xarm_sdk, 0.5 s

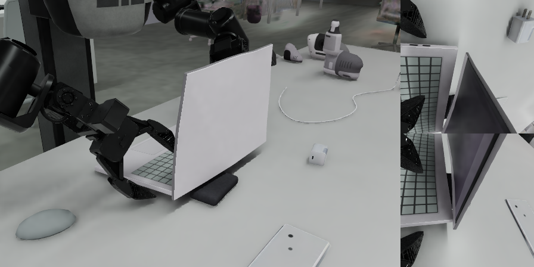R 323 -133 37, 48 56 -68, 6 -79 -61, 92. L 319 113 36, 49 -56 -67, -5 -79 62, 92. Camera 753 -629 443, -53 73 -43, 80 60 3
right.set_servo_cartesian([322.7, -133.2, 37.0, -138.0, -24.6, -16.0])
right.set_gripper_position(850)
left.set_servo_cartesian([319.3, 113.3, 35.8, 137.3, -24.6, 17.3])
left.set_gripper_position(850)

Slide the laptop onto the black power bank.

right.set_servo_cartesian([306.2, -122.7, 31.2, -138.3, -24.5, -15.7])
left.set_servo_cartesian([303.5, 103.9, 31.1, 137.6, -24.7, 17.0])
